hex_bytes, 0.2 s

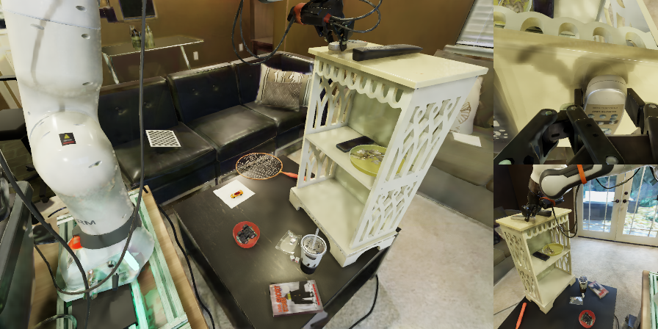R 290 153 855, 45 85 29, -55 0 84, 42. Camera 912, -1 59 81, 100 2 0

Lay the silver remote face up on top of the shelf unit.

8008008007F380A80A430
